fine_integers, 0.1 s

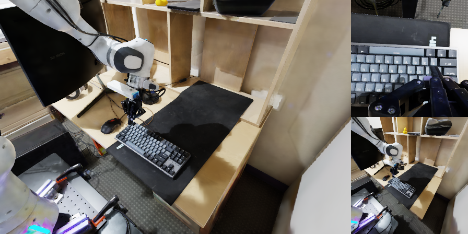R 448 26 122, -41 4 -91, 1 100 4, 0. Camera 104 -475 643, 61 44 -65, 58 -81 -1
44760,2564,12223,9,-27200,-538,0

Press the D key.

44101,1747,8074,-269,-26214,-51,0
